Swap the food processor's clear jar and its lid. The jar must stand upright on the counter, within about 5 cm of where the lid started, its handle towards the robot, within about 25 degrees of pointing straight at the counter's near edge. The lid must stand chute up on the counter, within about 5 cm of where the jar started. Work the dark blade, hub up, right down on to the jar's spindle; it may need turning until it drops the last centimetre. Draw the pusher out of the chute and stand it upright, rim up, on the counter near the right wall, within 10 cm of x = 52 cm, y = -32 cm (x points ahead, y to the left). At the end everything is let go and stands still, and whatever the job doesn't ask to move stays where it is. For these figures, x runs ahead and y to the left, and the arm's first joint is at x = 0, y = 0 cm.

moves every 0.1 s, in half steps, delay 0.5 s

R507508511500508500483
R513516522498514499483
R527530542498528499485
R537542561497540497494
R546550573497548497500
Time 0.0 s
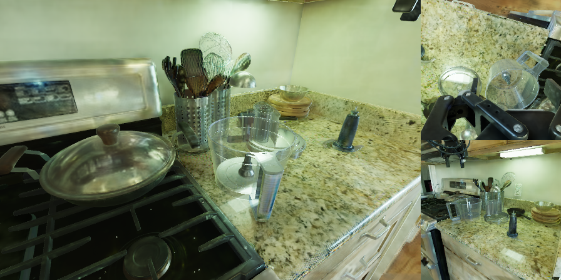C527 R571500339485599503428491431088e650432239

R549554581497550495500
R536540562498538496500
R536540562498538496500
R539540565500542494500
R533530554501536496500
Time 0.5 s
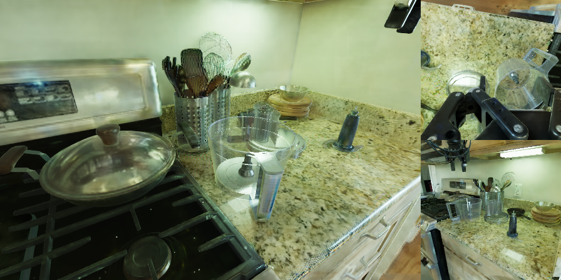C527 R575504344486599503420490441071e648431240

R539534559500538494500
R542538565500542494500
R534530555500534494500
R536534562498536496500
R538536569497542495500
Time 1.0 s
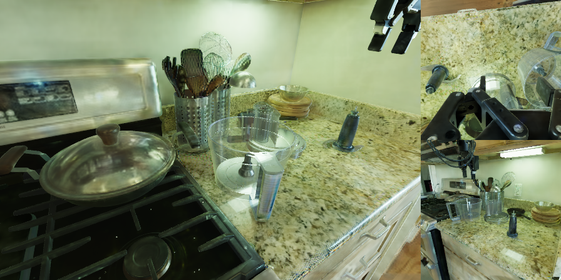C527 R582513356488599503407490465071e642429247

R533526560500534494500
R537530568498536493500
R538534572498542493500
R532526561500534494500
R537532568498538496500
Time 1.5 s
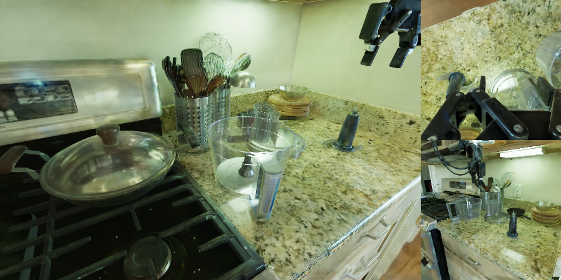C527 R588520363490599504402491485071e638427252

R540534573497542495500
R533526563498534496500
R537532568498536493500
R540536573498540493500
R532528561498534493500
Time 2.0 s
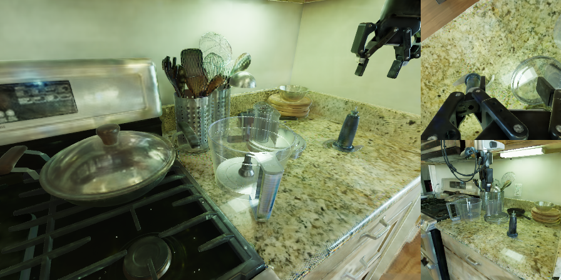C527 R594526372493600504401493507071e634426261

R537534568497536495500
R540536573497540495500
R535528564500534494500
R535530564500534494500
R530528560500532494500
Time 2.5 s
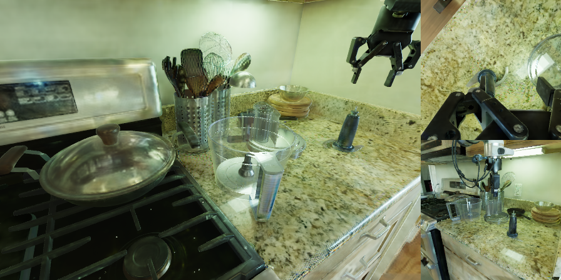C527 R600533382495600503405494529071e631426271

R529524556500530494500
R527520552500526494500
R525518545500522494500
R522514539500520494500
R520510535500516494500
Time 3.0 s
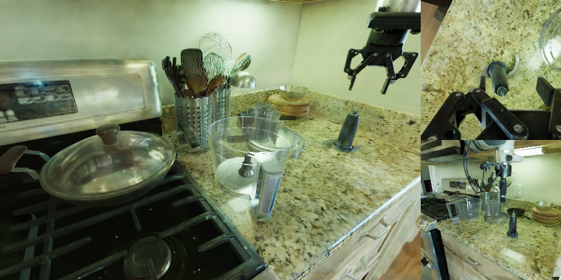C527 R606540391497600501413496549071e629428281

R517508533501514496500
R518506531500514497500
R518506528500514497500
R518508528500514497500
R513504524500510497500
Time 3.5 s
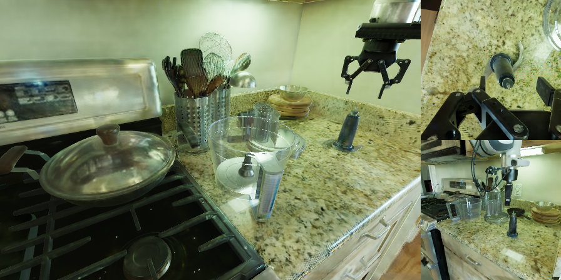C527 R609544397498600500420498560071e628430288

R510502519500508497500
R505498515500506497500
R505496512
R507496511
R505496510
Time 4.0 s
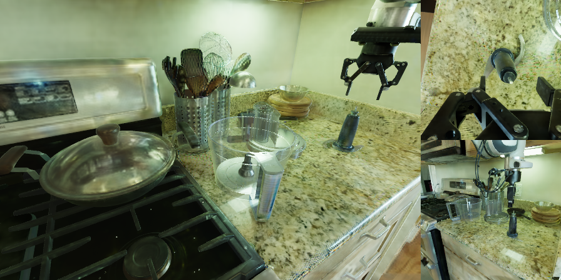C527 R611546400499600500424499565071e628431292

R506498508
R506498505
R504500501
hold
R501500496
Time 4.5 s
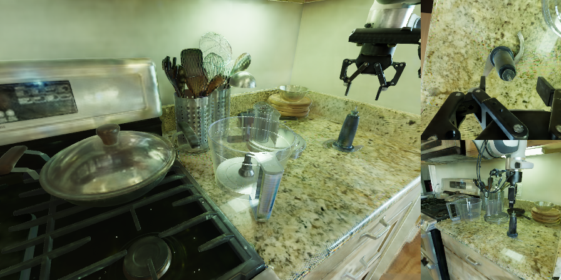C527 R611546401499600500426499567071e628431293

R501498496
R500498497
hold
hold
hold
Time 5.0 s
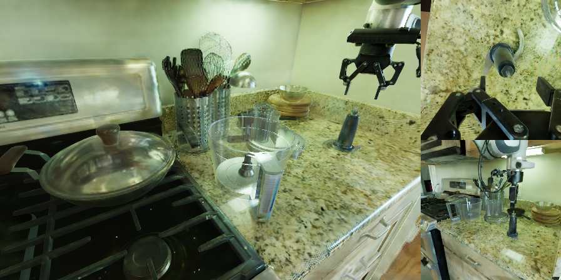C527 R612546402500600500426500568071e627432294

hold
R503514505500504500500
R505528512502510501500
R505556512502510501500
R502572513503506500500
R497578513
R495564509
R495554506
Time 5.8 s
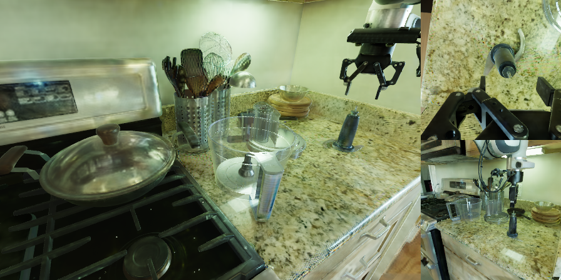C527 R612546402500600499427501568071e627432295

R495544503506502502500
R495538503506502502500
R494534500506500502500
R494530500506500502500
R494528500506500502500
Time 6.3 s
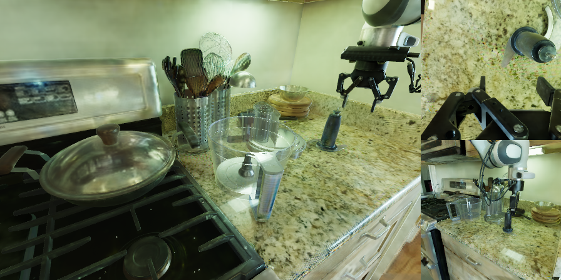C527 R613557403501600498429503570071e626435300

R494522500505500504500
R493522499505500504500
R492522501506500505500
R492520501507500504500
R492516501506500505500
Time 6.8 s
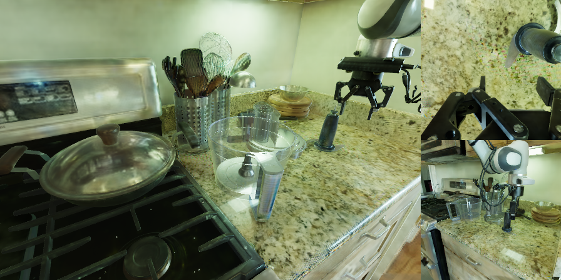C527 R614563404502600498429503571071e625436304

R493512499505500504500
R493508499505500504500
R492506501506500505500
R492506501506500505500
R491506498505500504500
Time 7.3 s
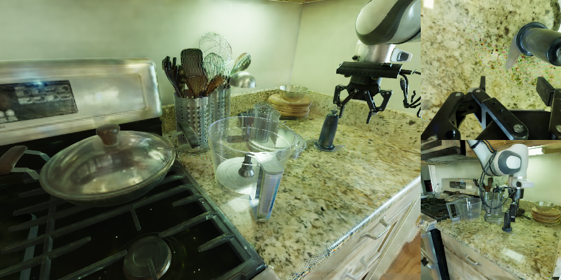C527 R614566404502600498429503571071e625437305

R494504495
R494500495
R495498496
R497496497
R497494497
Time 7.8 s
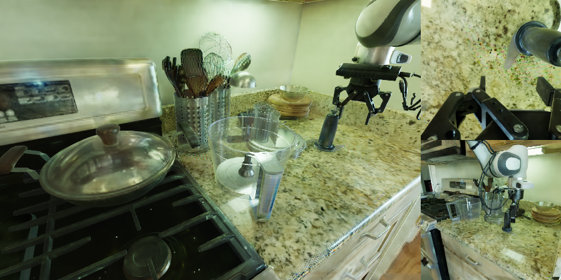C527 R614567404501600499429501571071e625437305

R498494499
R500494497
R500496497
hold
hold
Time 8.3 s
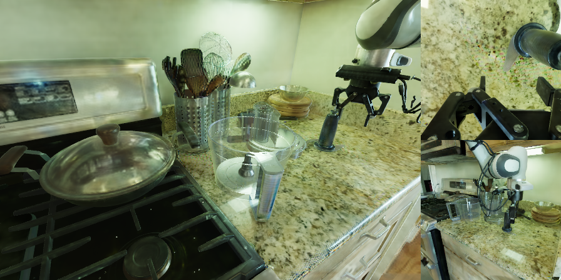C527 R613568404500600500430500571071e625437305

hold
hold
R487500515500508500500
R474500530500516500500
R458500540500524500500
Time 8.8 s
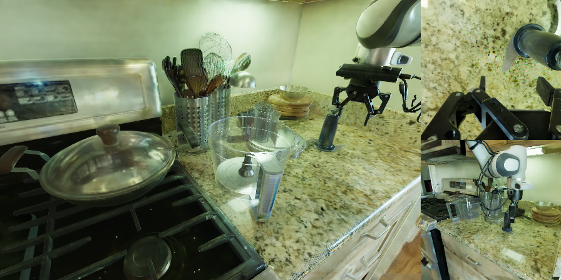C527 R613567404500600501429500571071e625437305

R447502547498530499500
R446508533497524497500
R450512518495518496500
R464514509494512498500
R473512501494510498500
R483510499495508496500
R485508495495508496500
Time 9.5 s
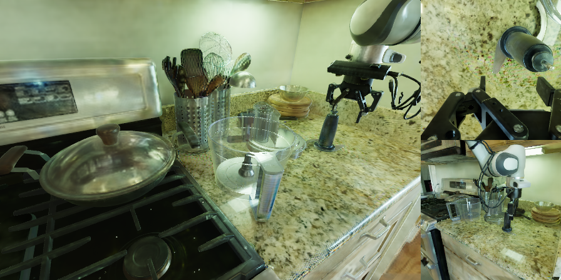C527 R607565407499600502435497576071e623438305

R487508494495508496500
R487508491495506496500
R492508491497506497500
R493506489497506497500
R493506489497506497500
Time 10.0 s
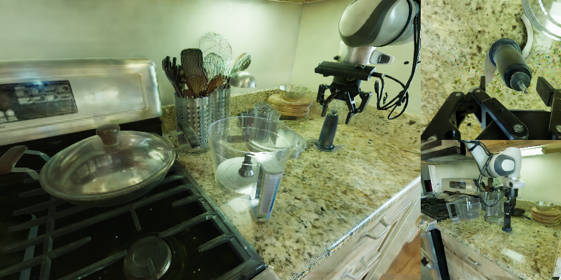C527 R600566406499600502438498578071e621439306

R495504493497506497500
R497502495497506497500
R498502496497506497500
R500502497497506497500
R500502497497506497500
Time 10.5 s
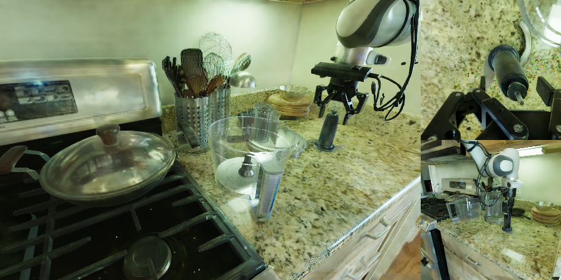C527 R597567405499600501438498579071e620439306

R500502497497506497460
R500502497497506497460
R500500500498504499460
R500500503500502497460
R502498504500500497460
R503498505500498497460
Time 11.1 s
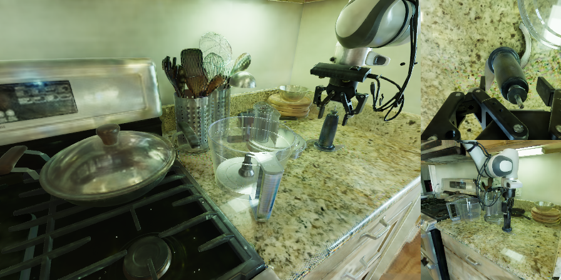C527 R597567404499600501439499579068e620439306

R509488505501498498461
R515476505501498498461
R513446503500494500461
R513418503500488500490
R512380502502478501490
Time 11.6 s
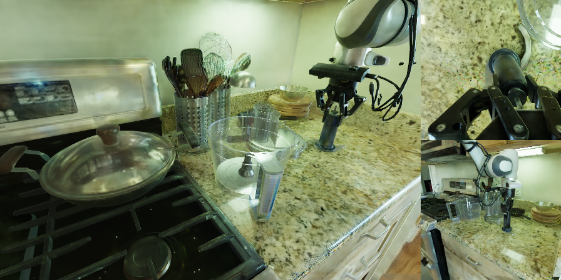C527 R596567403500600500441500581040e620438306

R512356502502470501490
R507342495502464501490
R501338493502460501490
R474354478502456501490
R448372466502452501490
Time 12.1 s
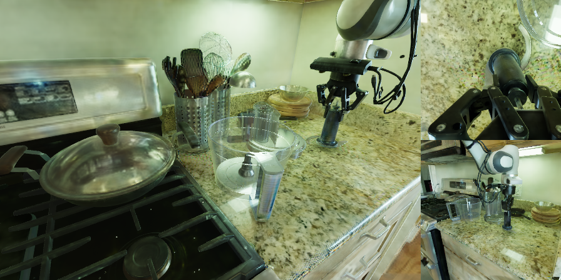C527 R597561404500600499439501579040e621437303

R427416456502456501490
R417452453502460501490
R417476453502466501490
R445492469500474500490
R449500467500476500490
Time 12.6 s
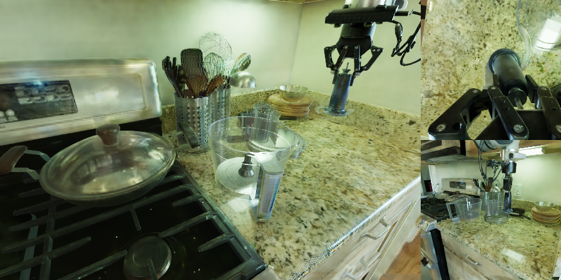C527 R595533402500600499425501566040e624432293

R446504465502476501490
R434504457502474501490
R449502464502478501490
R446502462503478500490
R443502459504476501490
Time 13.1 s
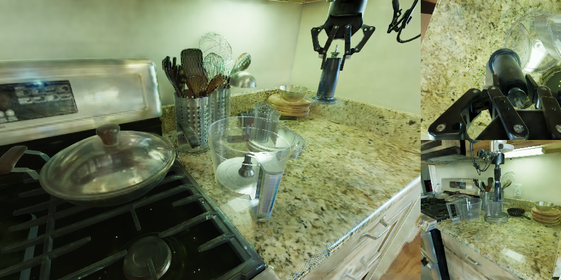C527 R580524394500600499414500551040e624430286

R431502454503474503490
R447502463503478503490
R446502465503478503490
R442504463503478503490
R430504459503476503490
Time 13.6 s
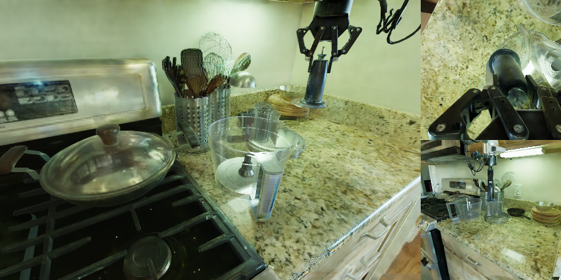C527 R568525388501600499409501541040e622430285

R445504469503478503490
R442504469503478503490
R438506471503478503490
R426506466503476503490
R441506476503478503490
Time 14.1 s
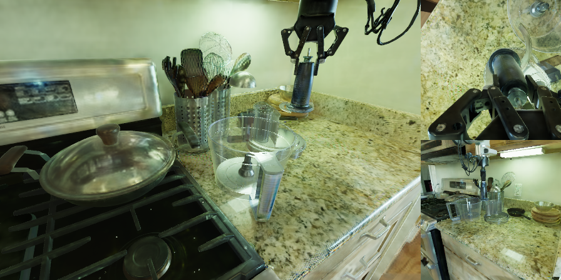C527 R556525380501600499405501532040e620430284

R434508478503478503490
R432508481503478503490
R426508482503478503490
R428508486502480504490
R437506491502482504490
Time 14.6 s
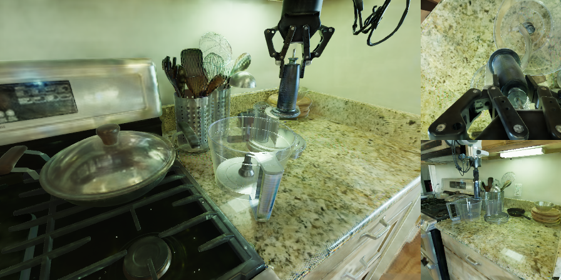C527 R544525371501600499402501521040e618430283

R447506497502484504490
R455506501502486504490
R461504503502486504490
R465504504502488504490
R466504506503488503490
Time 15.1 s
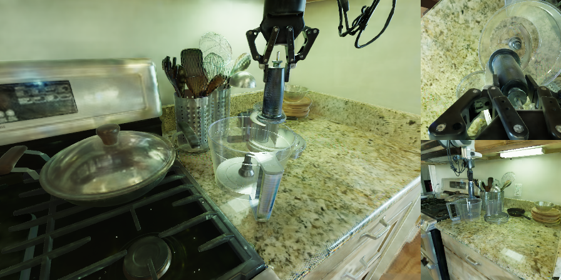C527 R534526364502600499401502511040e615430283

R468504504503488503490
R468504504502488504490
R469504505502490504490
R475504508502490504490
R480504512502492504490
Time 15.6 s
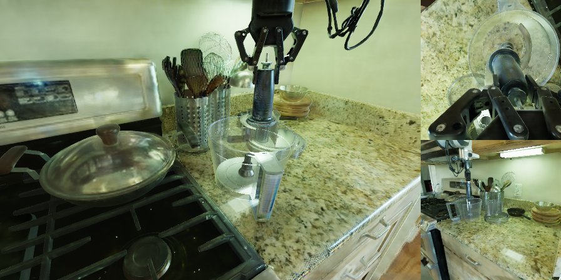C527 R528526361501600499400501507040e614431284

R482504511502492504490
R484502513502492504490
R484502513502492504490
R484502513502492504490
R485504511502494504490
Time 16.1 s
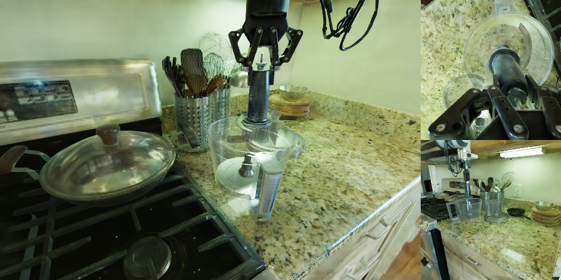C527 R525526360501600499400501505040e613431284

R489504509
R492502506
R496500502
hold
hold
hold
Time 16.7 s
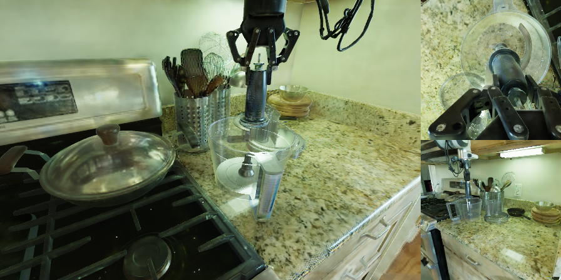C527 R524526361500600500400500502040e612431285

hold
R503524497500504500490
R504548495500508500490
R504578493500512500490
R506598490498518499490
R508600488498520499490
R509592489500518500490
R512582492500514500490
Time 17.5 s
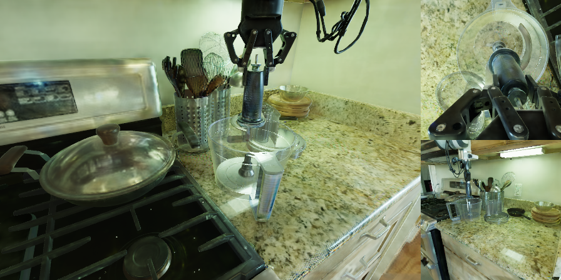C527 R523527362499600500400499501040e611432286

R514570493501510498490
R512560495501508498490
R511546496501508498490
R511532496503508500490
R511524496504508498490
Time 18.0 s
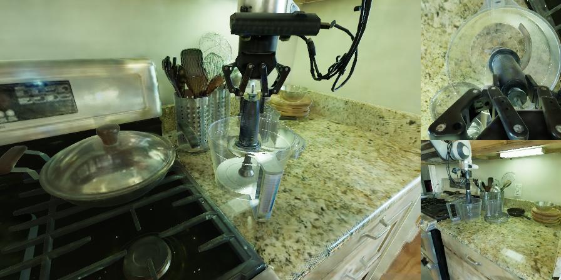C527 R522543361499600499400499507040e608434289

R512520495503506497490
R512520495503506497490
R512520495501506498490
R512522495501506498490
R512522495501506498490
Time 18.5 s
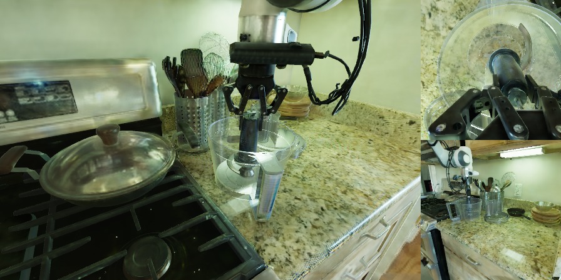C527 R523553361498600499400498509040e606436292

R512522495503506497490
R512522495503506497490
R511520496503504497490
R507516498501500498490
R504512498501496498490
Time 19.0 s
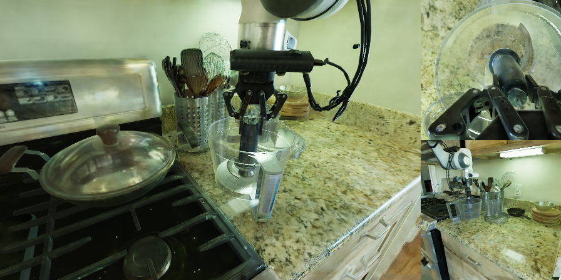C527 R523555360498600499400498509040e606436293

R502510501501492498490
R499508502501488498490
R497508503501488498490
R500512503501496498490
R503516500501506498490
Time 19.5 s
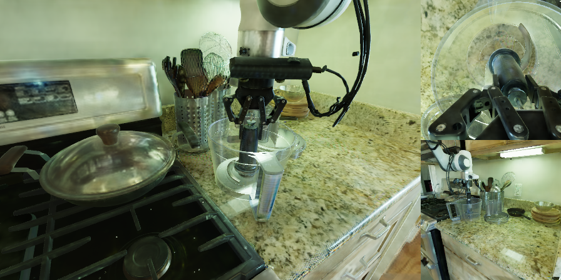C527 R523558360499600499400499508040e605437294

R503514500500506500490
R504510501500506500490
R506506500501506498490
R506504500501506498490
R506502500501506498490
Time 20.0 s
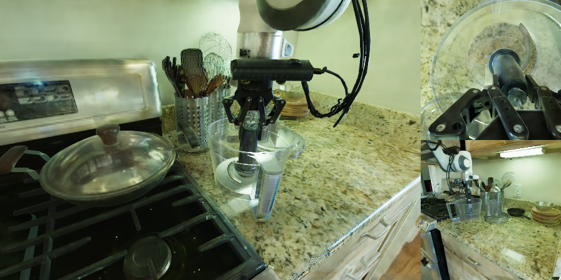C527 R523559361499600499400499503040e605437294

R506502500501506498490
R504502498
R504502498
R504502498
R504502498
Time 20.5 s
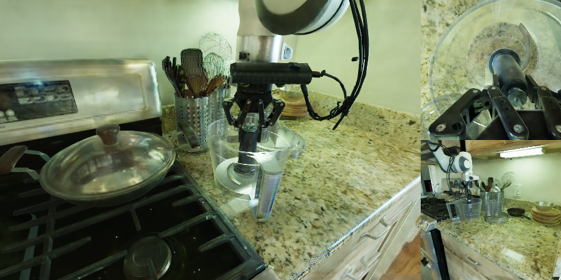C527 R523560361499600499400499504040e604438295

R504502498
R504502498
hold
hold
hold
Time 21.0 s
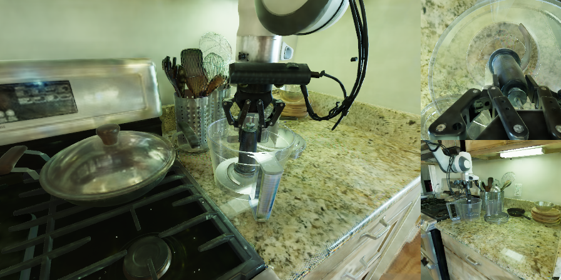C527 R523560361499600500400499506040e604438295

R501498498500500500531
R501496498500500500531
R501494498500500500531
R501490498500500500523
R501470498500500500515
R501450498500500500507
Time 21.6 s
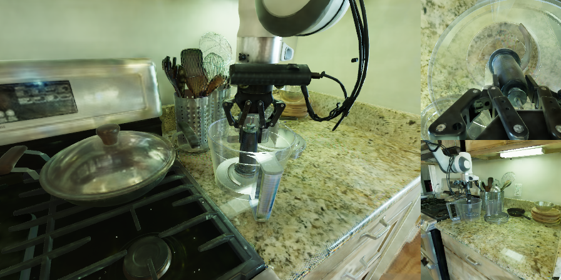C527 R523560361499600500400499506040e604438295

R508418506500500500518
R515392513500498500518
R530408536501496498518
R539438557504490498509
R545470567505488497500
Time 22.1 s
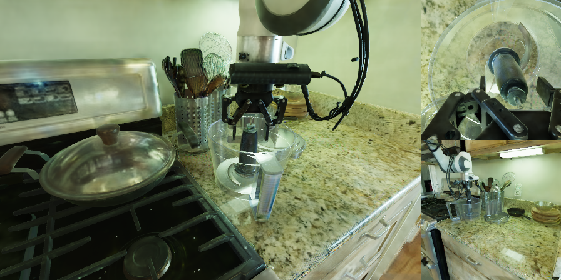C527 R523559361499600500400499506071e605437294

R550496577505486497500
R548506583505484497500
R541510585507484498500
R538516588508484499500
R531520584508484499500
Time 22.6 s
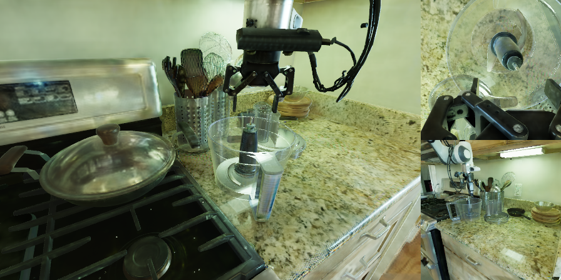C527 R526546367498600506400498506088e609434290

R526520577506486500500
R519518567506488500500
R513514559503488500500
R508512549503490500500
R505510544502490501500
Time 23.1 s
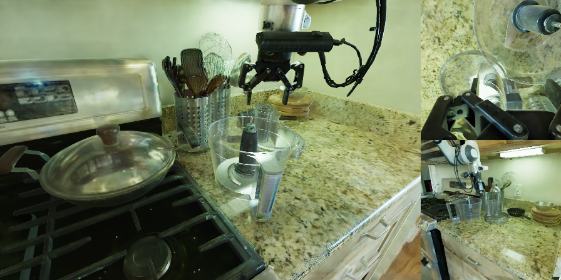C527 R536546381499599512400499500088e610434292

R503510539502490501500
R504510535500492500500
R504508535500492500500
R503508534501492498500
R503508534501492498500
